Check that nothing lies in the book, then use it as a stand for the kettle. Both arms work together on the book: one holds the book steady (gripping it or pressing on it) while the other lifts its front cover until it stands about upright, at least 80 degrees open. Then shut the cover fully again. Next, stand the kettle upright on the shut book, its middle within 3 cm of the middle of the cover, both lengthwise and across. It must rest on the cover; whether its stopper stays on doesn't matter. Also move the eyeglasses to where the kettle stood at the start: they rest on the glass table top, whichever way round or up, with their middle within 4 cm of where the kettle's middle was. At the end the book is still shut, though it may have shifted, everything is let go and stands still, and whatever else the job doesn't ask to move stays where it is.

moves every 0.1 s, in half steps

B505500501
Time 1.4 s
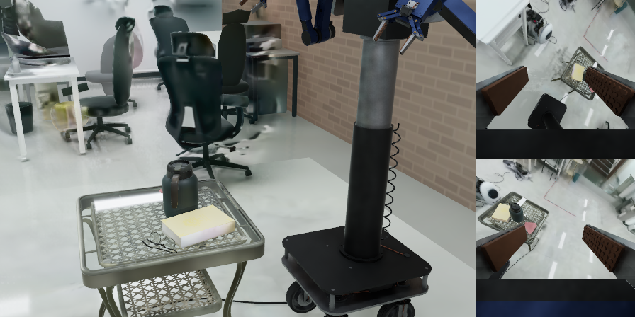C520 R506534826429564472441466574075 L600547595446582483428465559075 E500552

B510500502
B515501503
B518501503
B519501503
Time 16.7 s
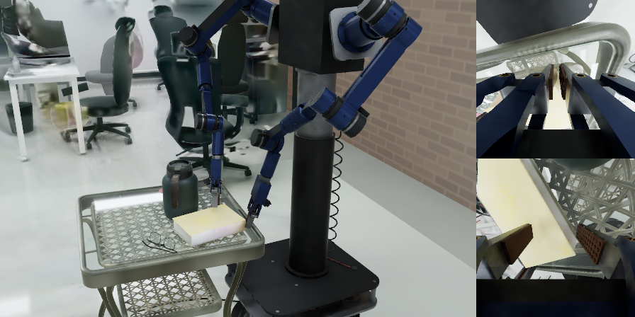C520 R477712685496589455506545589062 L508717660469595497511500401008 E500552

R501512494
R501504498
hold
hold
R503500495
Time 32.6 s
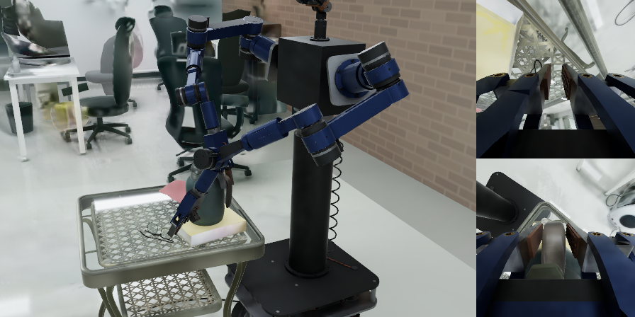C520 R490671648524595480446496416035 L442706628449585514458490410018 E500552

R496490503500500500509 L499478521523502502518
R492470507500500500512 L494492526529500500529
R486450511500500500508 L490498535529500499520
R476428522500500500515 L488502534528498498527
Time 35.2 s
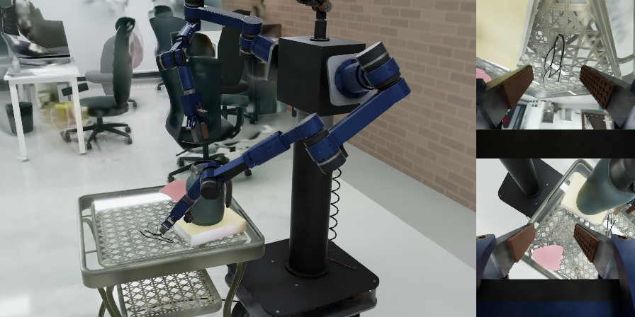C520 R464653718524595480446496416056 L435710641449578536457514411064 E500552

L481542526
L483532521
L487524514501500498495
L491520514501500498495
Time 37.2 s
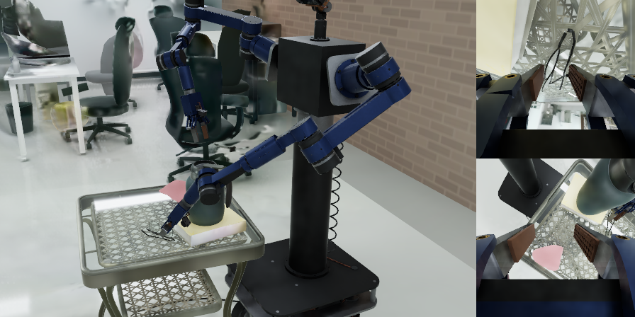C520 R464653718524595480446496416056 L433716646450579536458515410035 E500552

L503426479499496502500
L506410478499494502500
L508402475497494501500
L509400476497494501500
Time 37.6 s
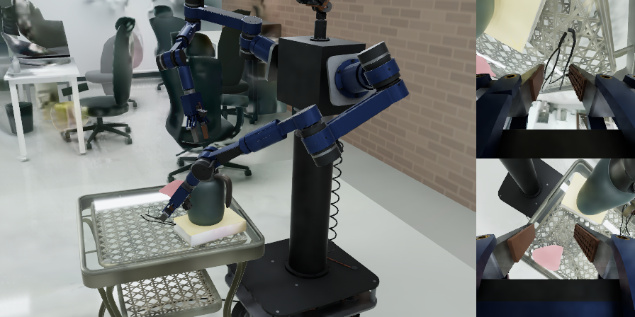C520 R464653718524595480446496416056 L435696641448579533464515408035 E500552

L513400482499494502500
L518402486499494502500
L530398492499488502500
L538394498499482502500
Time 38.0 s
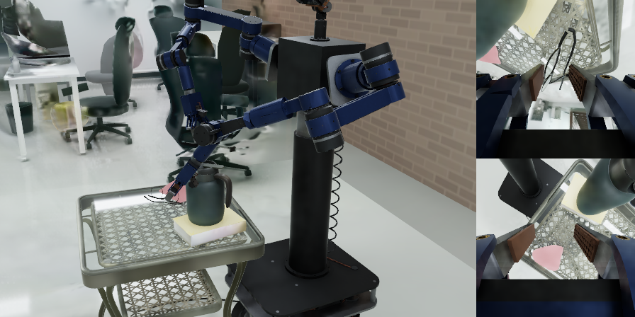C520 R464653718524595480446496416056 L441675640446579529472515405035 E500552

L547394509496482503500
L552396516496484503500
L550404517498486504500
L548414516499484502500
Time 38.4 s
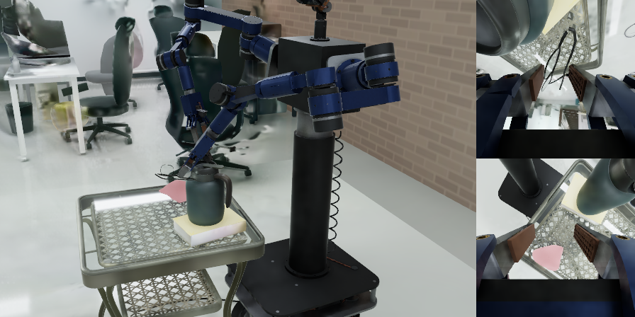C520 R464653718524595480446496416056 L453655642442579520485514402035 E500552

L536434513499488502500
L526450510499494502500
L513476504
L501494503
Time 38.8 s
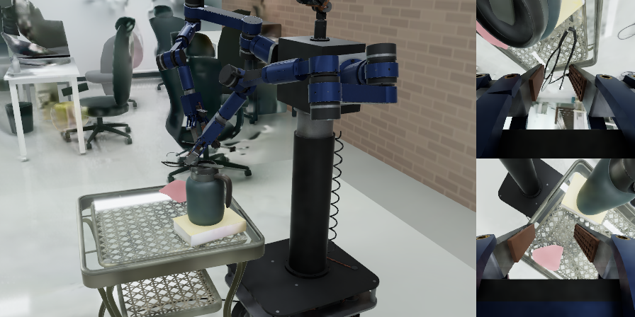C520 R464653718524595480446496416056 L457646644441579517489513401035 E500552

hold
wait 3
B500496495
B500491489
B500486485
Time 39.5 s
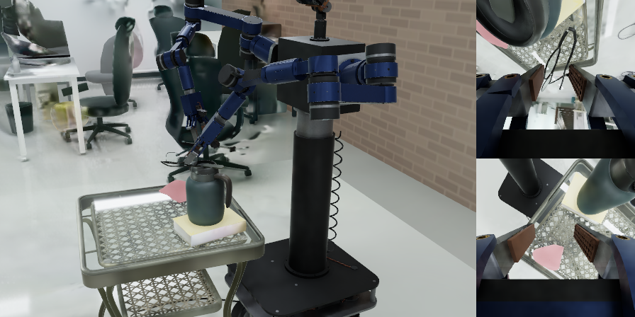C520 R464653720524595480445496416056 L456646645441579517489513402035 E500552

B500483482
B500482481
B500482481
B500482481
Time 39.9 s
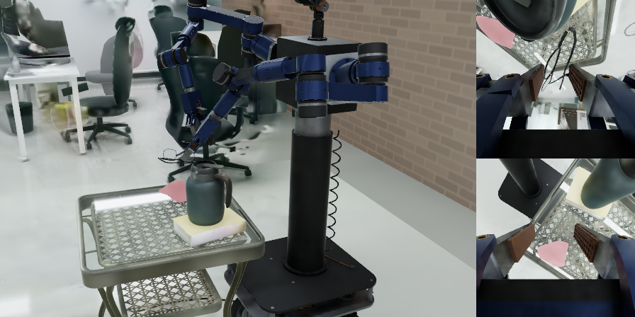C520 R463653728523595479442496418056 L453646654442579519485513402035 E500552

B500482481
B500482480
B500481480
B500481480
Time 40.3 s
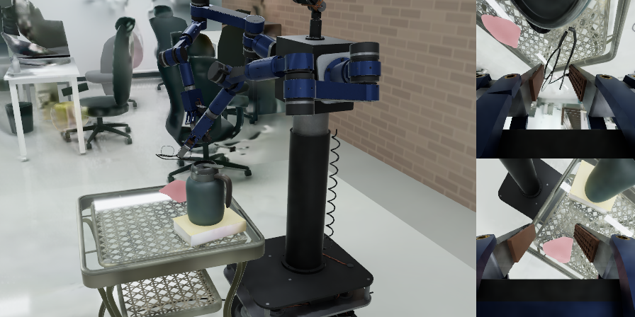C520 R462653736522595479439496421056 L449646662442579522482513403035 E500552

B500481480
B500482481
B500482481
B500482481
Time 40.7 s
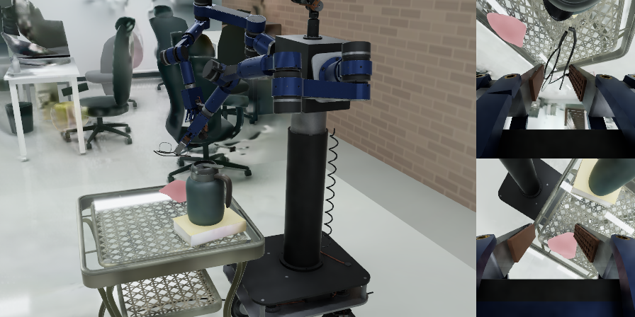C520 R461653744522595478436496423056 L445646671443579524478513403035 E500552

B500482480
B499482480
B499482480
B499482480
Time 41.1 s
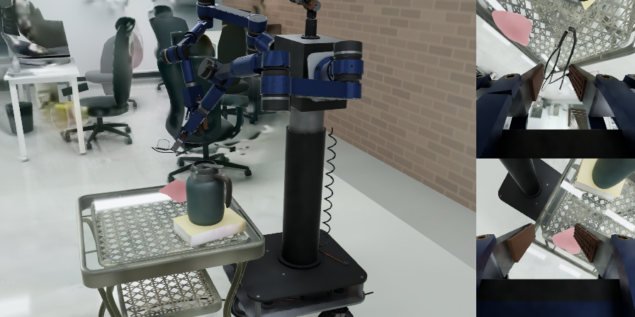C520 R460653752521595477434496425056 L442646680444579526474513404035 E500552

B499486486
B499491491
hold
hold
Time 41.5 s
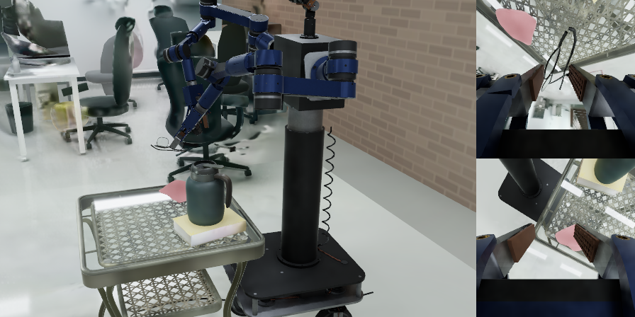C520 R460653757520595476432496427056 L441646685445579527472513405035 E500552

hold
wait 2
L503520503500486500500
L505540505500474500500
L508552515500472500500
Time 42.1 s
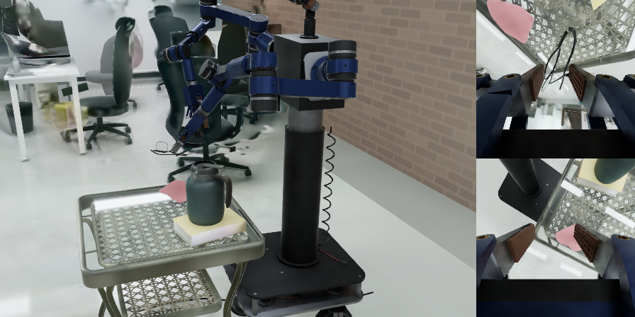C520 R460653757520595476432496427056 L441650685442579521483514402035 E500552

L508556515500468500500
L510558517500468500500
L512558518500468500500
L512566518500474500500
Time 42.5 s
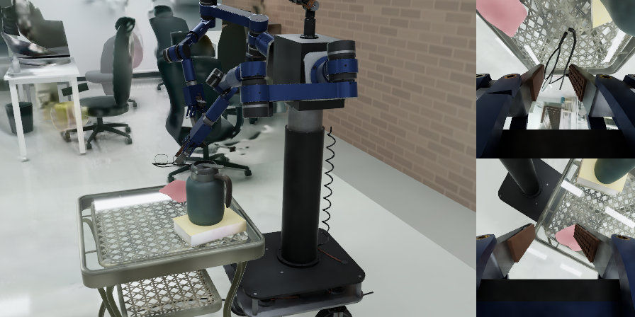C520 R460653757520595476432496427056 L442663687438579504511514402035 E500552

L513576520498478499500
L515592521499476498500
L518600526501476498500
L520604524501476498500
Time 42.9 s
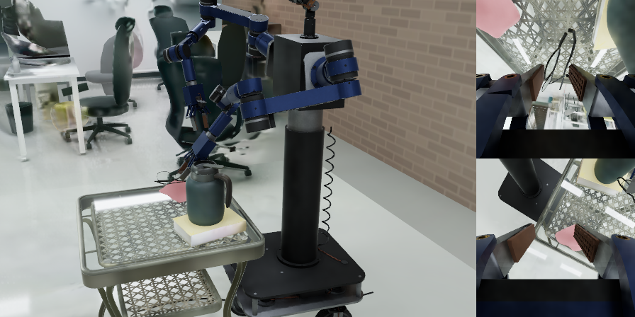C520 R460653757520595476432496427056 L444682691439579492530514405035 E500552

L518604524501474498500
L518598524500476500500
L518592524500478500500
L514574516501484498500
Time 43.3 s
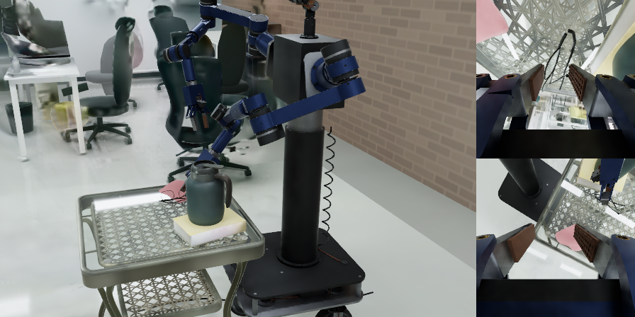C520 R460653757520595476432496427056 L447700694441579482545514412035 E500552

L511556511501492498500
L505546504
L503542503
L502540501
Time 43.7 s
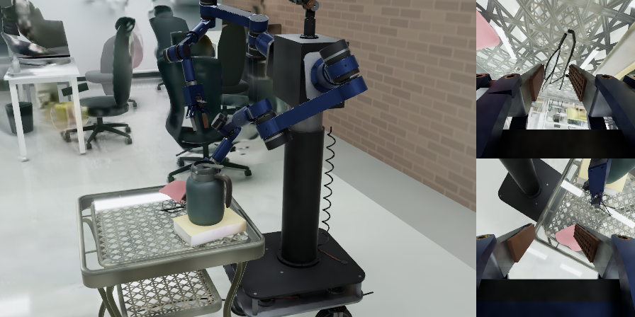C520 R460653757520595476432496427056 L448711695442579480549514414035 E500552

L504540501
L504530501
L504520501
L500510500
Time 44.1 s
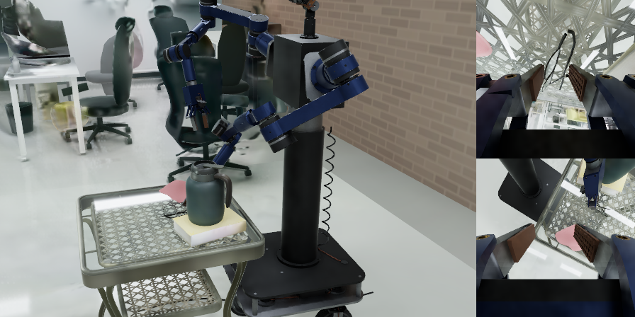C520 R460653757520595476432496427056 L448716695442579480549514414035 E500552

hold
hold
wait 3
L502500501500500500508
hold
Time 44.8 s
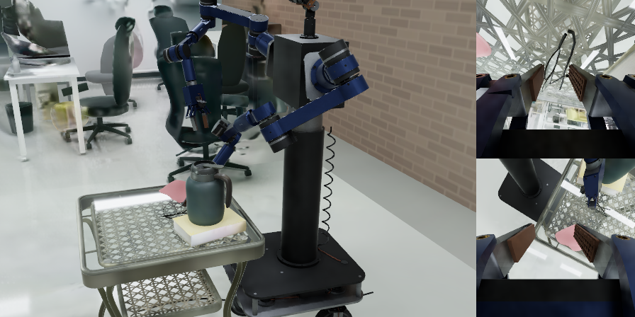C520 R460653757520595476432496427056 L448716695442579480549514414035 E500552

L500500500500500500515
L500500500500500500515
L504492501500500500518
L506484502500500500509
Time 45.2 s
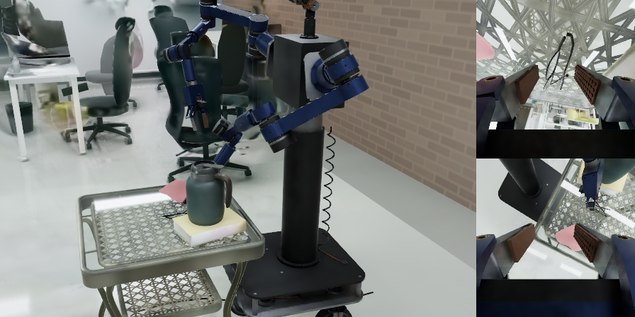C520 R460653757520595476432496427056 L449715696442579480548513413053 E500552

L513460506500500500511
L517438507500500500507
L518424509500500500506
L519418507
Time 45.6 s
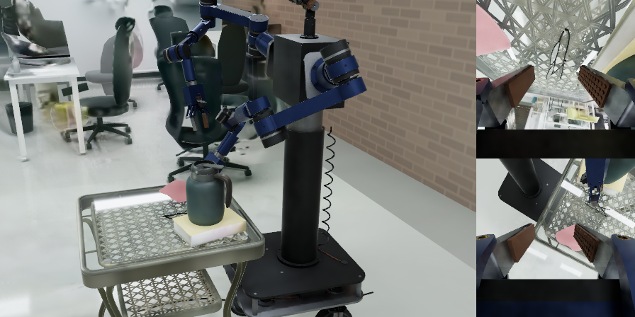C520 R460653757520595476432496427056 L453702697443580480548513413061 E500552

L513434506
L507452504
L503476503
L499494502
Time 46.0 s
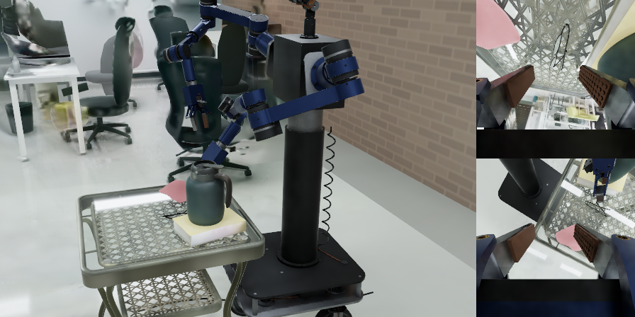C520 R460653757520595476432496427056 L455694698442579480548513413062 E500552

hold
hold
hold
hold
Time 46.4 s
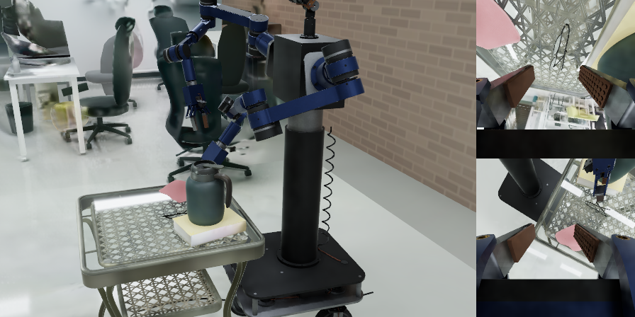C520 R460653757520595476432496427056 L455694698442579480548513413062 E500552

hold
hold
hold
hold
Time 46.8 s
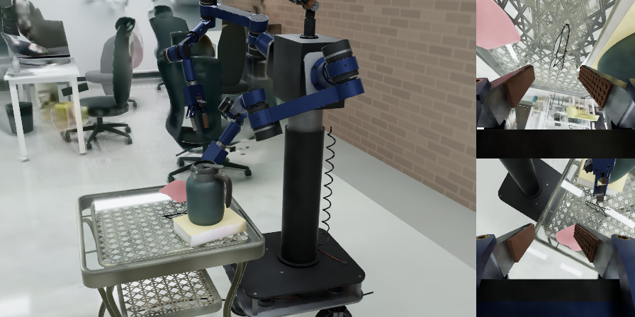C520 R460653757520595476432496427056 L455694698442579480548513413062 E500552

hold
hold
hold
hold
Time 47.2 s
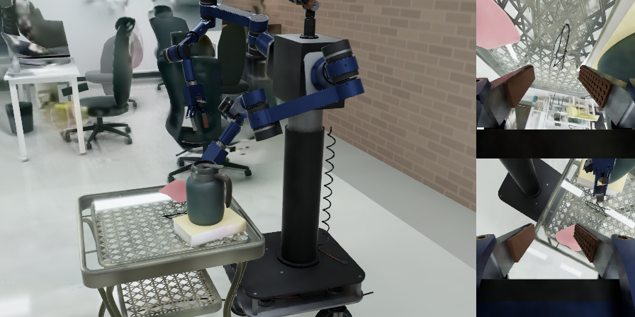C520 R460653757520595476432496427056 L455694698442579480548513413062 E500552

done
